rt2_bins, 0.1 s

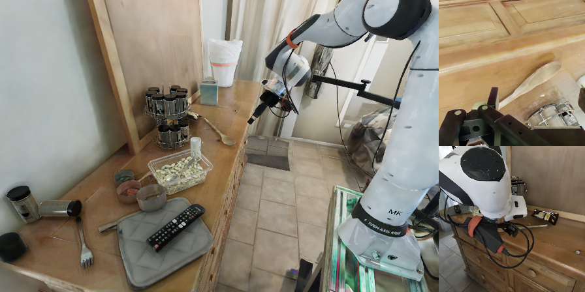R 511 -251 81, 40 48 -78, -27 88 39, 88. Camera 234 599 505, 38 -76 -53, -88 -47 5

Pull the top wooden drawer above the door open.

0 118 110 119 121 124 125 0
